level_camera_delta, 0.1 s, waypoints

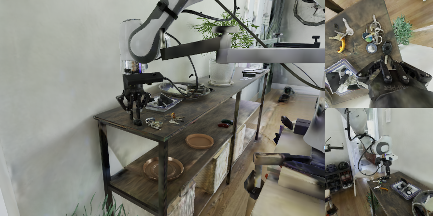R -107 302 796, 0 100 0, -88 0 -48, 25. Camera 322, 0 32 95, 100 0 0

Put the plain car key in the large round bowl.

R494506504500499500476
